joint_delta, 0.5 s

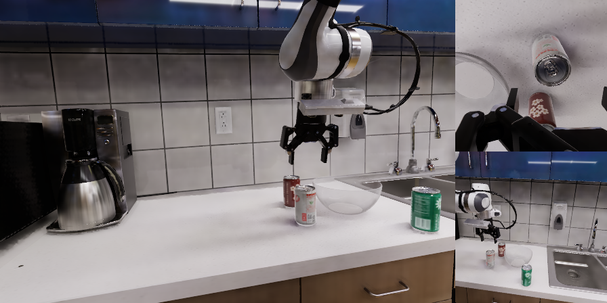R joints 2 9 -1 -128 -2 148 7, 587 15 176, 18 -2 -98, 10 100 0, 87. Camera 9 337 287, 98 -17 -11, -18 -98 -5

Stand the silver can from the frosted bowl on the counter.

R499493502496505496496500
